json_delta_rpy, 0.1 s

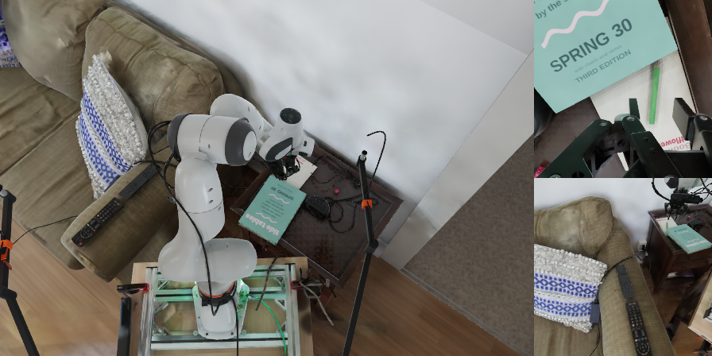R 457 -231 83, -2 2 -100, 87 49 -1, 37. Camera -345 -155 1596, 45 0 -89, -2 -100 -1

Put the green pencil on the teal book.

{"arm": {"rotation": {"roll": 0.0, "pitch": 0.0, "yaw": -0.1}}}
